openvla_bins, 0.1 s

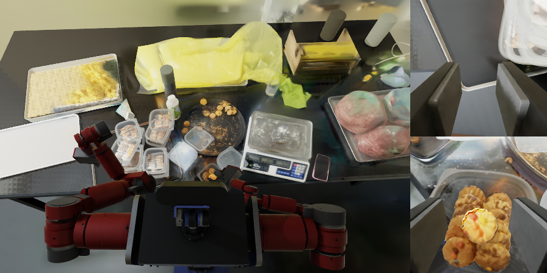R 46 205 1292, -55 -8 83, 64 -67 37, 50. L -491 130 1183, -8 42 90, 100 4 7, 28. Camera 1313, 0 -47 -88

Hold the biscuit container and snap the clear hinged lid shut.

135 127 122 118 128 135 129 130 113 125 130 127 128 85
